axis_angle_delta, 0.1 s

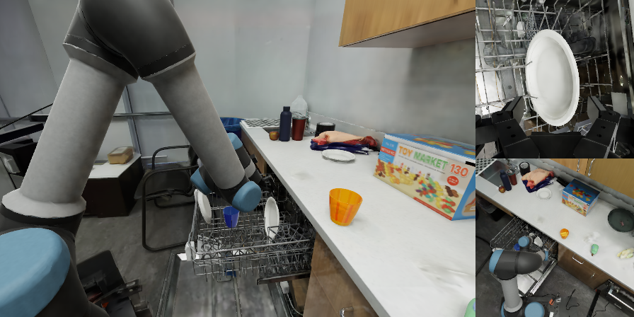R 603 66 819, 49 -13 -86, 62 -64 45, 69. Camera 93 -335 1234, 64 68 -36, 73 -69 -1

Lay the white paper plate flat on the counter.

position: 0.3 -1.1 0.9; rotation: -0.01 -0.98 0.21 2.9; gripper: 6.6
